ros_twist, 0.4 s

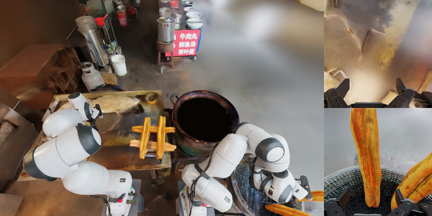R 23 -891 118, -18 -65 -73, -96 28 -2, 89. L 406 504 232, 0 1 -100, -85 -53 0, 90. Camera -120 -38 1156, 62 2 -78, 4 -100 0

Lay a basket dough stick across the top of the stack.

right_twist: {linear: {x: 0.000, y: 0.000, z: 0.001}, angular: {x: 0.00, y: 0.00, z: 0.00}}
right_gripper: {position: 0.089}
left_twist: {linear: {x: 0.000, y: 0.000, z: 0.000}, angular: {x: 0.00, y: 0.00, z: 0.00}}
left_gripper: {position: 0.090}
